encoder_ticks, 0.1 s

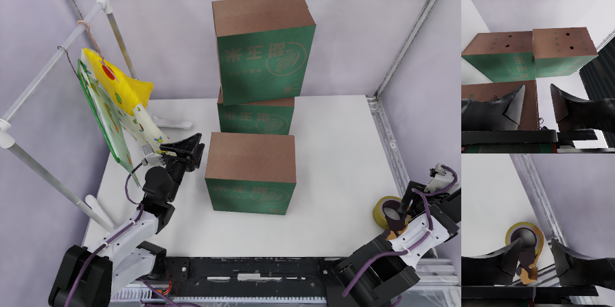R joints -58 56 33 -24 -24 -27, 184 -497 115, 67 -32 -67, -39 -92 5, 65. L joints -20 57 18 44 -7 -88, 326 170 260, 97 -23 7, -7 1 100, 54. Camera -147 24 953, 53 5 -85, 3 -100 -5
1388,2683,2423,1776,1780,1740,65,1824,2702,2249,2552,1971,1043,54

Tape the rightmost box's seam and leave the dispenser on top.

1379,2681,2405,1793,1801,1748,65,1823,2698,2248,2553,1970,1044,55
